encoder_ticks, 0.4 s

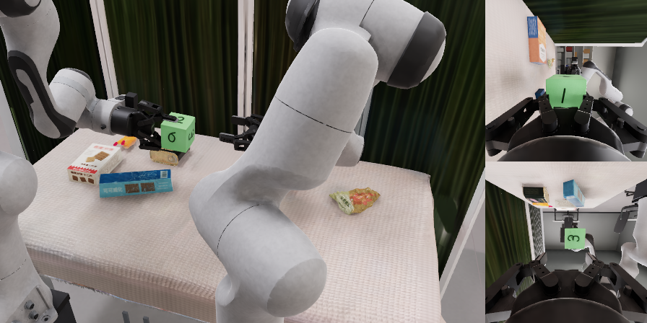R joints -43 28 36 -131 76 99 -17, 489 -61 223, 3 100 3, -100 3 -1, 85. L joints 4 17 5 -136 -81 91 19, 460 80 206, 4 -99 -11, 1 -11 99, 57. Camera -447 -364 777, 80 23 -55, 27 -96 0
1563,2366,2455,563,2911,3175,1857,85,2098,2246,2110,497,1123,3082,2263,57

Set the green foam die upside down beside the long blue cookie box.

1532,2264,2454,550,2901,3106,1925,85,2063,2089,2108,407,1212,3274,2144,17
